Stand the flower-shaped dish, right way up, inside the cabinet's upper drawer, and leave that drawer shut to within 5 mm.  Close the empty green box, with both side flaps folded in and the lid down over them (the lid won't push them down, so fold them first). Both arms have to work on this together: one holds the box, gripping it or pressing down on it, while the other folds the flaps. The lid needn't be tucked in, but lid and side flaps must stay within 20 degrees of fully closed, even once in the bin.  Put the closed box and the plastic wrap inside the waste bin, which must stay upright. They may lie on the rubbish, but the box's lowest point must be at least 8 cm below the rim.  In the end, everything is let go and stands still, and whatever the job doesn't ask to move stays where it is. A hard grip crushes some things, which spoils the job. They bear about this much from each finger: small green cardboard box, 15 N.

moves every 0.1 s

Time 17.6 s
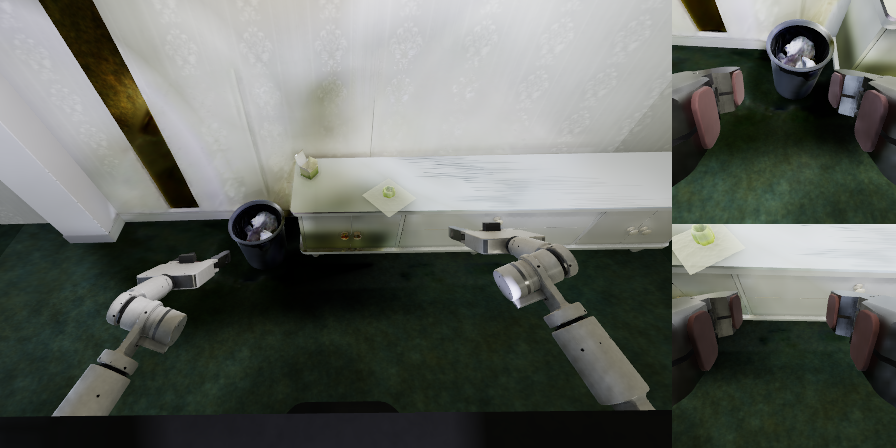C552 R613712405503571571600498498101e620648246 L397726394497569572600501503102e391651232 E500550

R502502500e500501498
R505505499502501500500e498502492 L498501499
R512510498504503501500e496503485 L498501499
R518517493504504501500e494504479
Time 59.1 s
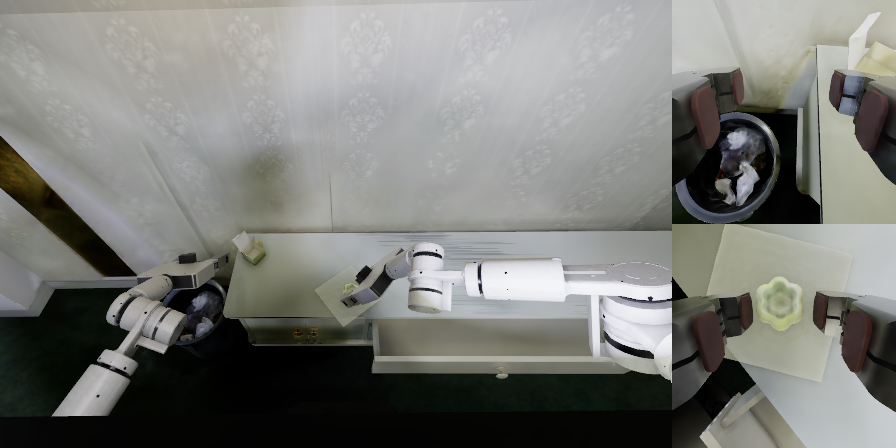C551 R506742373469591528565499576075e610613306 L387726399497569572600501503102e382650237 E500550

Re500496503
hold
hold
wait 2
R499500500500500500492
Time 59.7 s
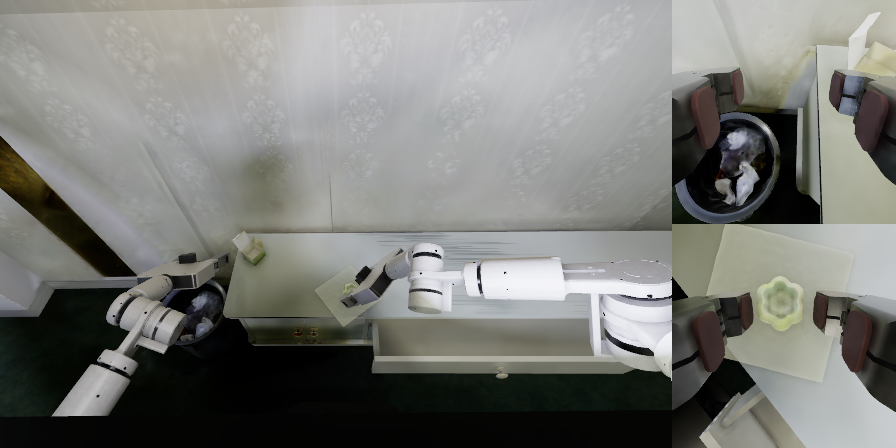C551 R506742373469591528565499576070e609612306 L387726399497569572600501503102e382650237 E500550

R498500500500500500492
R497501499500500500495
R497501499500500500495
hold
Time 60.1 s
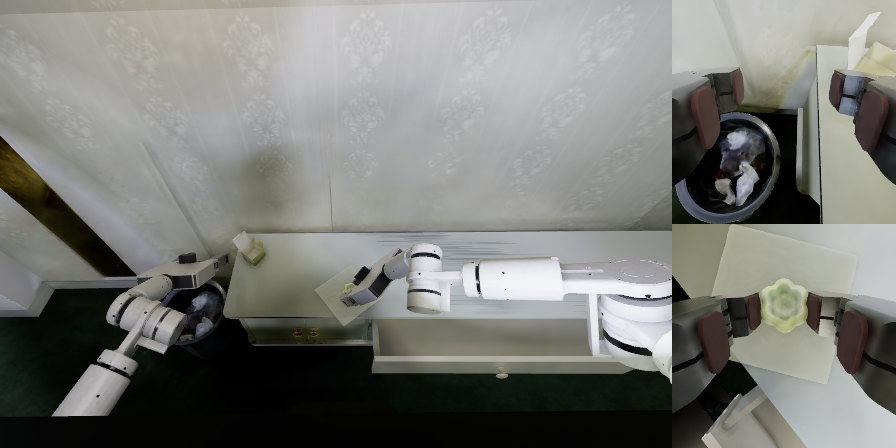C551 R505742373469591528565499576059e609613306 L387726399497569572600501503102e382650237 E500550

R500500500500500500484
R500500500500500500484
hold
hold
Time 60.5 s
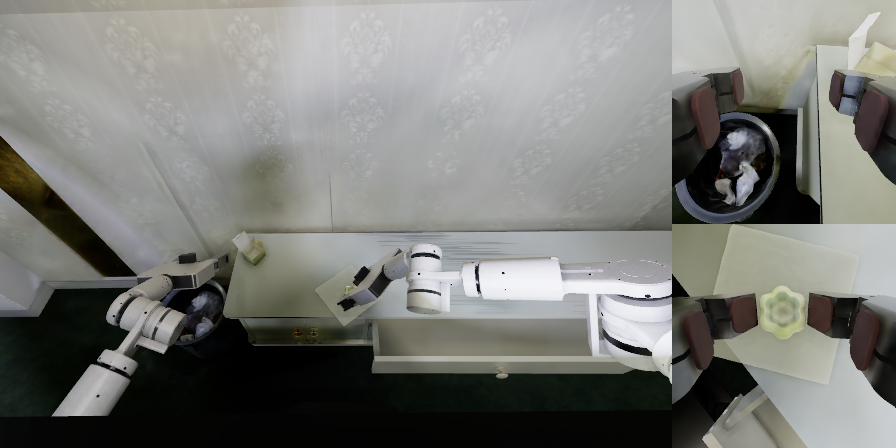C551 R505742372469591528565499576040e609613306 L387726399497569572600501503102e382650237 E500550

hold
hold
hold
hold
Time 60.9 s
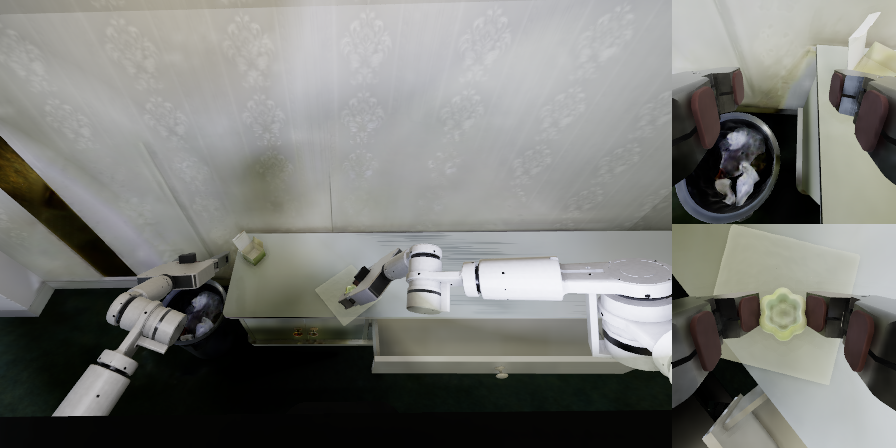C551 R505742373469591528565499576042e609612307 L387726399497569572600501503102e382650237 E500550

hold
hold
hold
R500494501
R500488501
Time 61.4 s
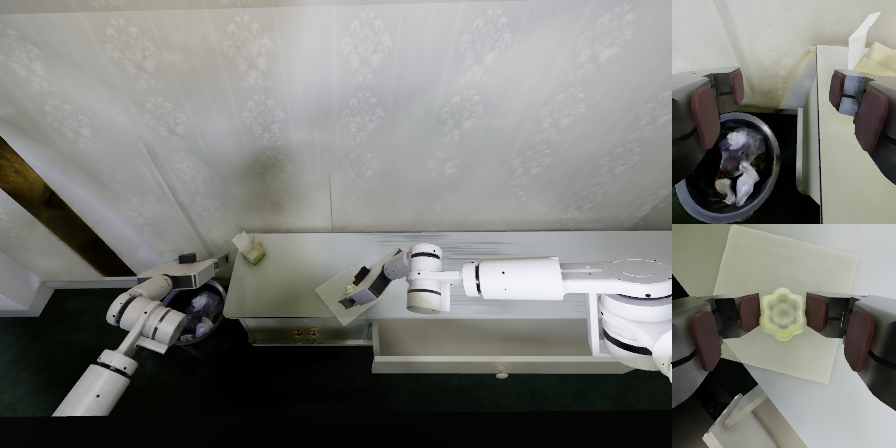C551 R505741372469591528565499576042e609612307 L387726399497569572600501503102e382650237 E500550

R500488500
R499488500
R500487500
R500487501
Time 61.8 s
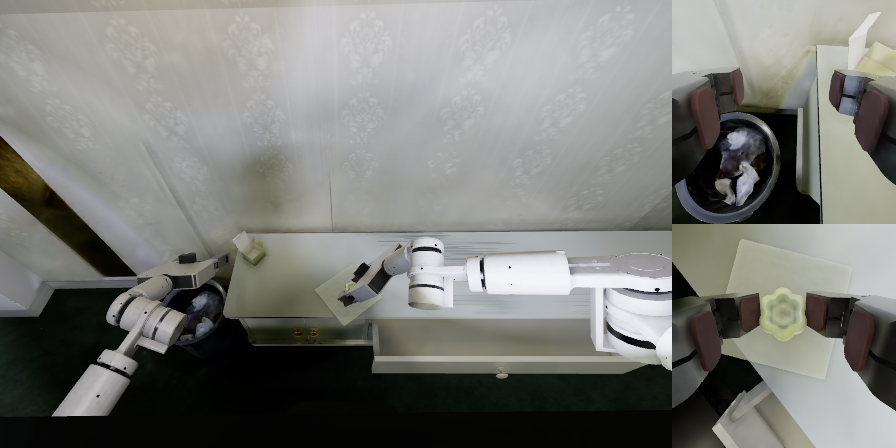C551 R504735372469591528565499576042e610610308 L387726399497569572600501503102e382650237 E500550

R500488501
R500487500
R499487500e503502498
R499493501e501504497
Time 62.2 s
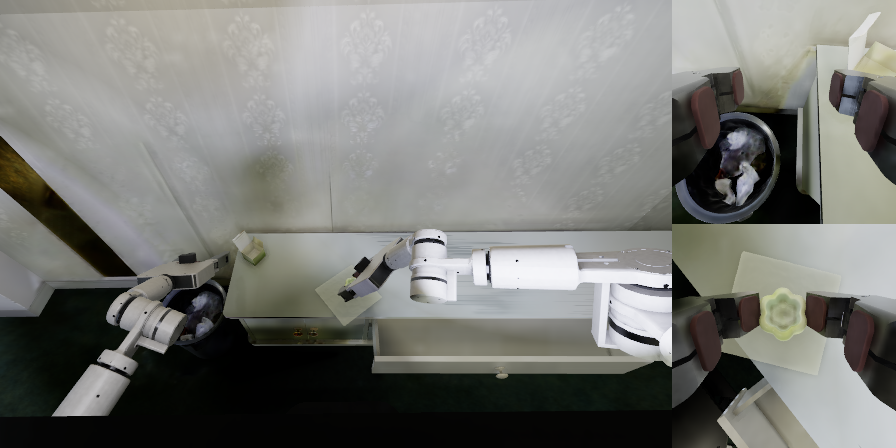C551 R504730373469591528565499576042e612609309 L387726399497569572600501503102e382650237 E500550

R498498500
hold
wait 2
R502503496500501500500e501504497
R506508487498504500500e504512490
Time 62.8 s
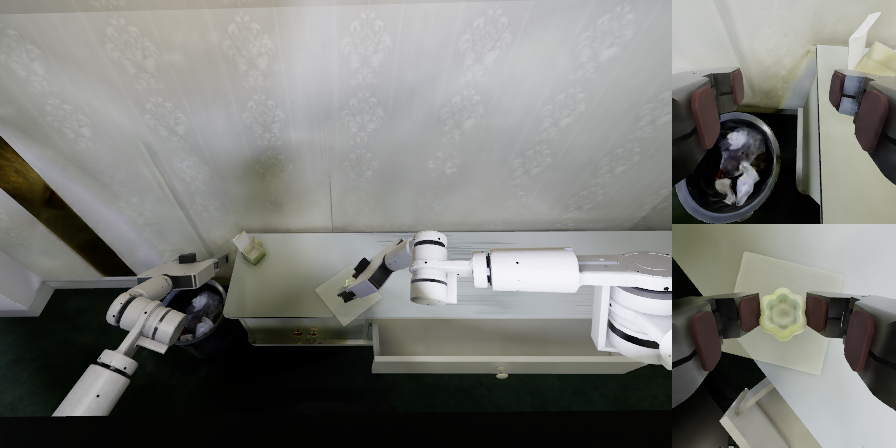C551 R505730371469591528566499575042e613611306 L387726399497569572600501503102e382650237 E500550

R512513474497508499500e507523481
R518516466497512499500e510531472
R525517462496516500500e514536463
R534513465497520500500e516538455
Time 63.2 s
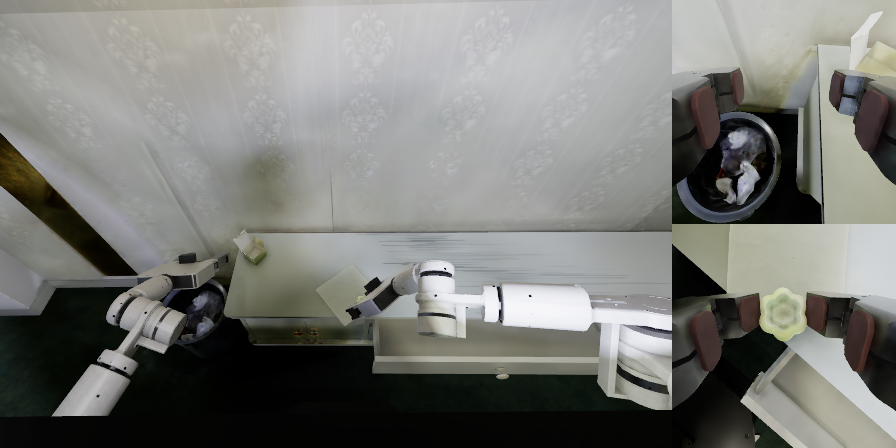C551 R513736360475592530578501562042e616622296 L387726399497569572600501503102e382650237 E500550

R542508468499524500500e516537449
R550504472500526500500e517533445
R557500476501526500500e516527445
R559496479502526500500e515521448
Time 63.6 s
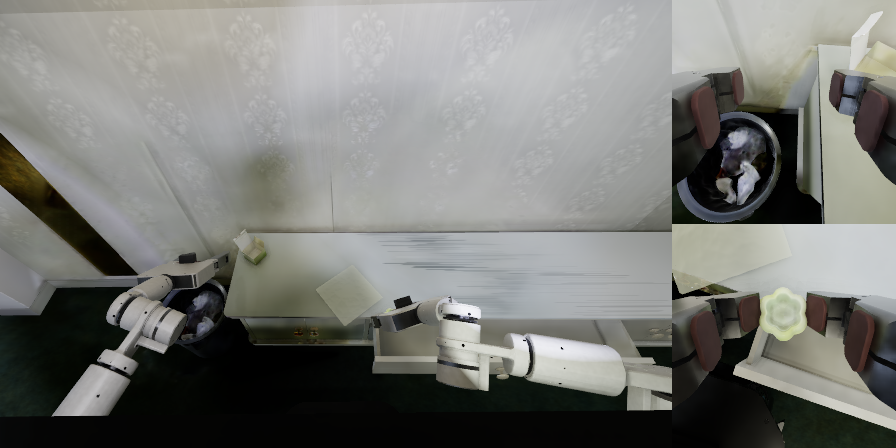C551 R535737350489592538596500528042e623636274 L387726399497569572600501503102e382650237 E500550

R555494482502523499500e512515456
R545495485502518499500e508510466
R527497491501510500500e506505479
R510499495500503500500e503502492
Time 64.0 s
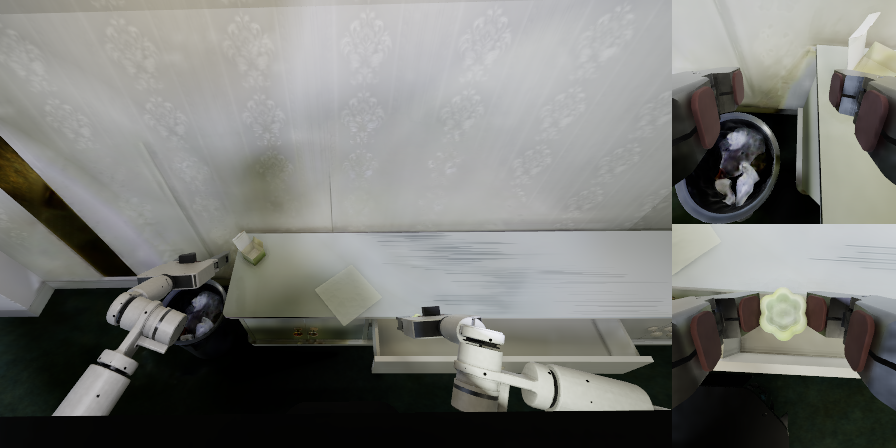C551 R554735344500591542600499501042e627641259 L387726399497569572600501503102e382650237 E500550

R502500499
hold
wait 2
R500506500
R500512500
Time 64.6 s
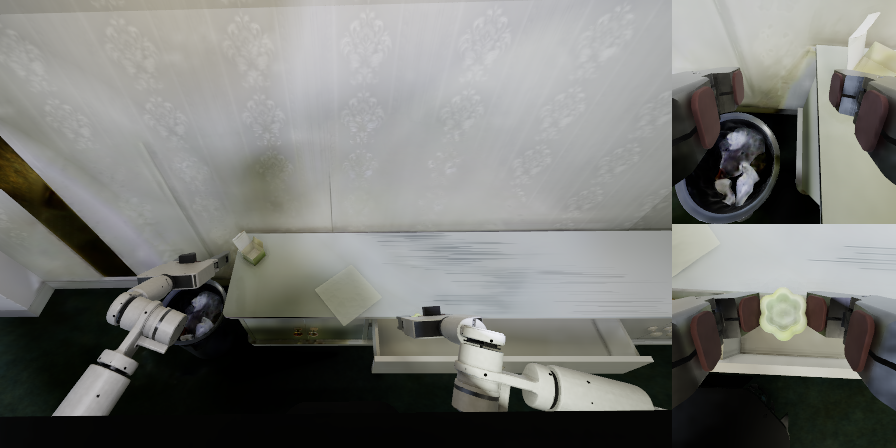C551 R554735344500591542600499501042e627641259 L387726399497569572600501503102e382650237 E500550

R500514499
R500510499
R501510499
R500513499e496504492
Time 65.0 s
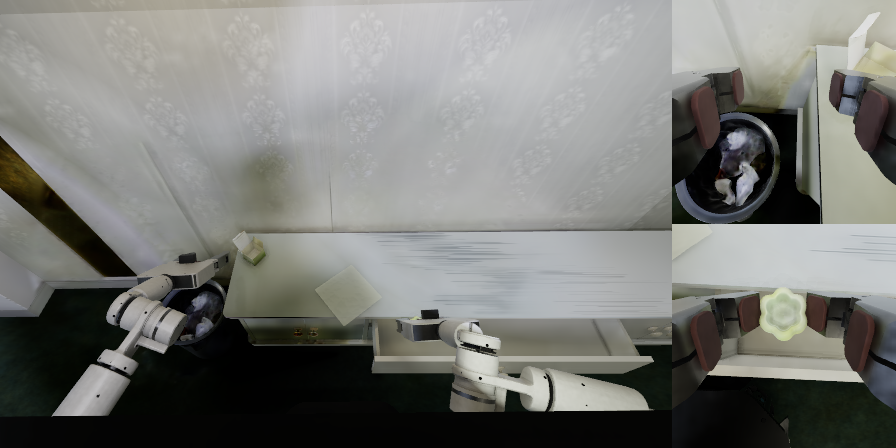C551 R555741344501591542600499501042e627641258 L387726399497569572600501503102e382650237 E500550

R500515499e496504491
R501511499
R500510499
R500513499
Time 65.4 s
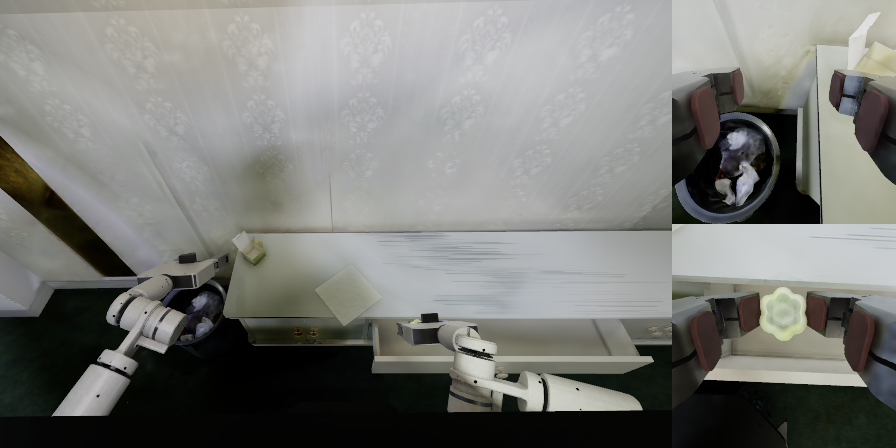C551 R555746344501591542600499500042e626642256 L387726399497569572600501503102e382650237 E500550

R500513499
R500510499
R500511499
R500513499
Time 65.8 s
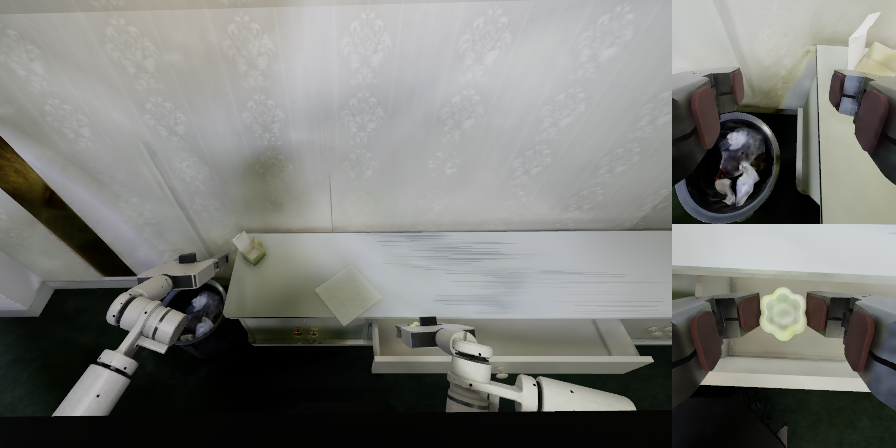C551 R555750344501591542600499500042e626642255 L387726399497569572600501503102e382650237 E500550

R500514499
R500510499
R500510500
R500513501
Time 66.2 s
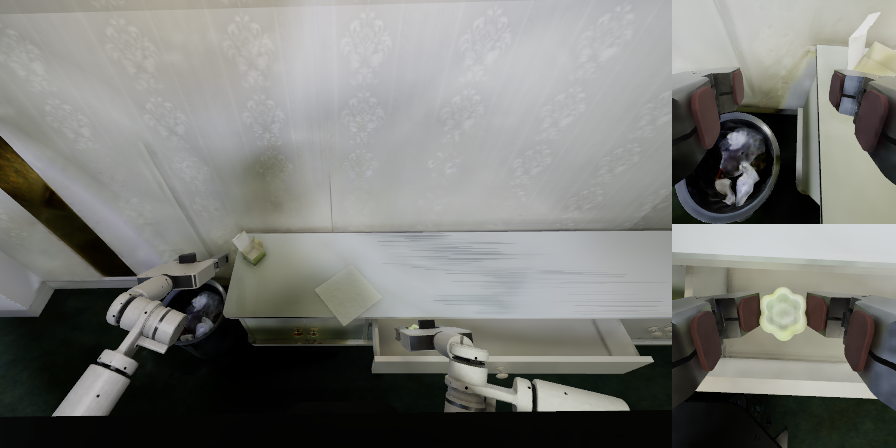C551 R555756344501591542600499500042e625643255 L387726399497569572600501503102e382650237 E500550

R500514500
R500510500
R500510501
R500512502
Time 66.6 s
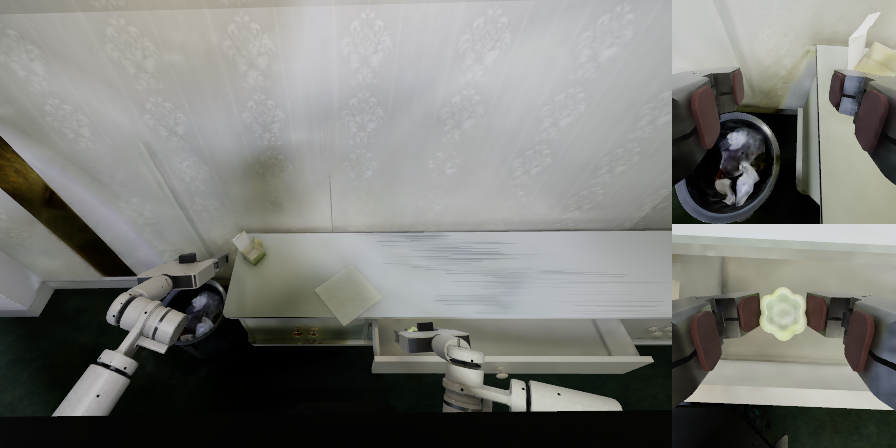C551 R555760344501591542600499500042e623643255 L387726399497569572600501503102e382650237 E500550

R500514501
R500510501
R500510501
R500513502
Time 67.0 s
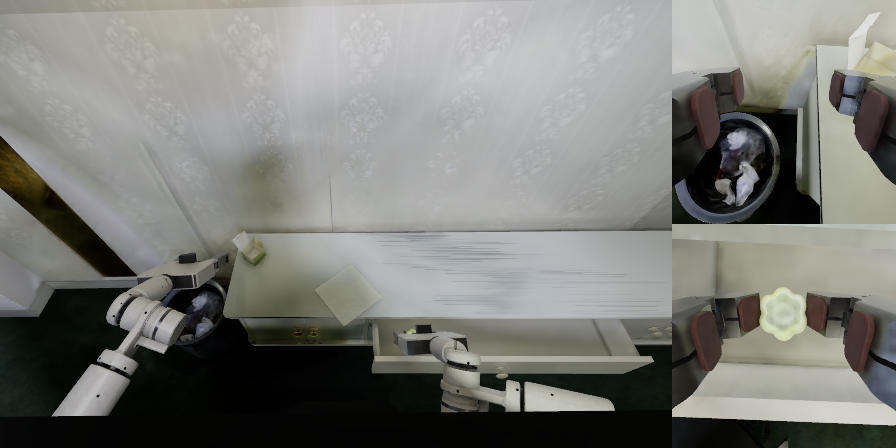C551 R555766344501591542600499500042e622643255 L387726399497569572600501503102e382650237 E500550

R500514502
R500510502
R500510502
R500512502
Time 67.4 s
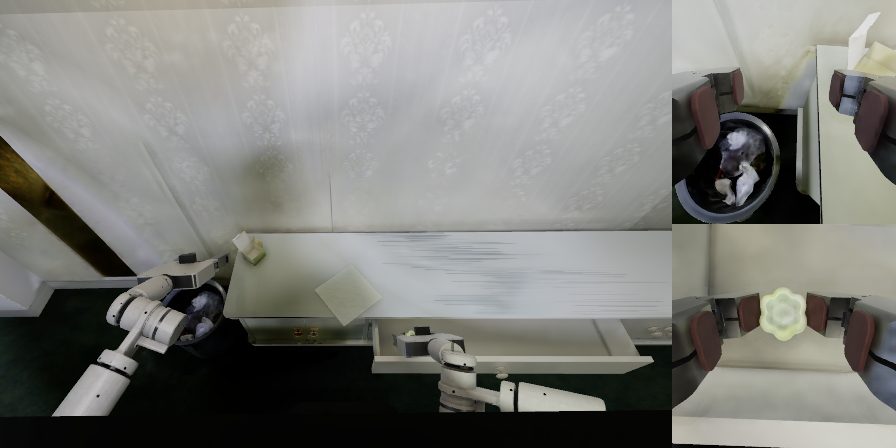C551 R555772345501591542600499500042e620644255 L387726399497569572600501503102e382650237 E500550

R500513502
R500510502
R500510502
R500512502
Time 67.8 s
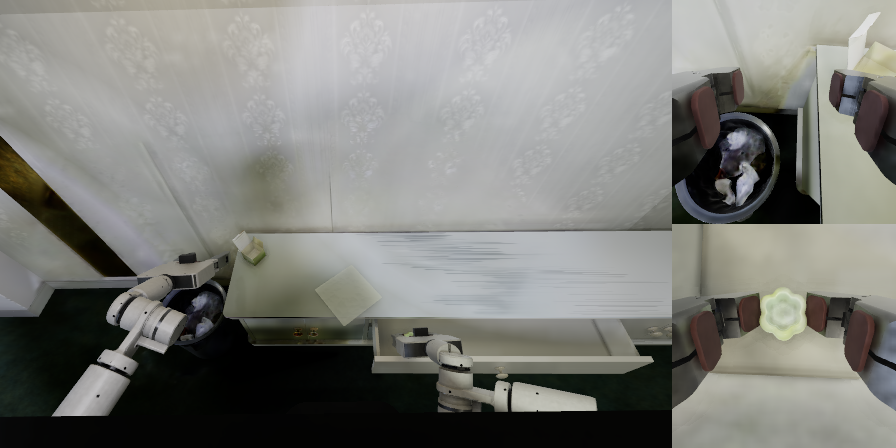C551 R555776346501591542600499500042e618644256 L387726399497569572600501503102e382650237 E500550

R500510501
R500506501
R500505501
R500505501
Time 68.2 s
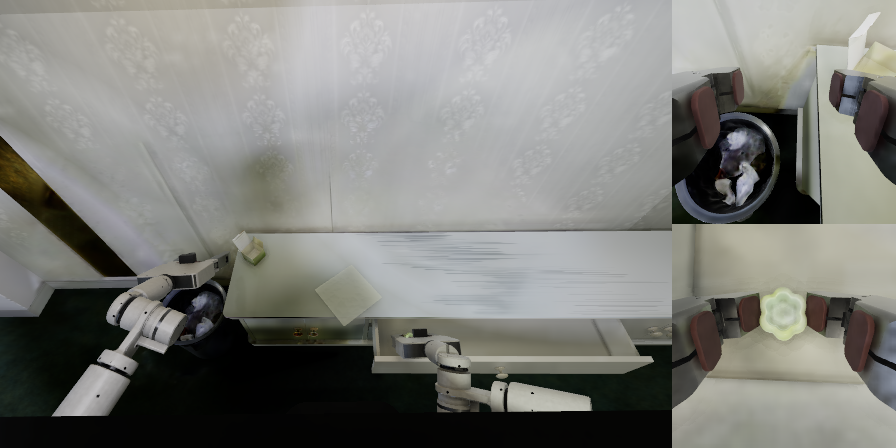C551 R556779346501591542600499500042e616644256 L387726399497569572600501503102e382650237 E500550

R500505500
R500504500
R500504501
R500503501
